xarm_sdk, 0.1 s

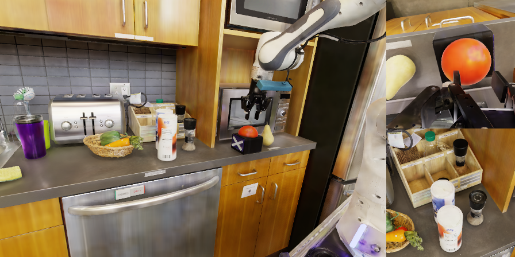R 484 -108 166, 14 -3 -99, 37 93 2, 44. Camera -50 658 367, 74 -60 -29, -62 -79 5
arm.set_servo_cartesian([484.3, -107.8, 166.2, 178.8, 8.3, 158.1])
arm.set_gripper_position(434)

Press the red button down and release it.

arm.set_servo_cartesian([469.4, -108.6, 202.5, 180.0, 8.1, 157.2])
arm.set_gripper_position(702)
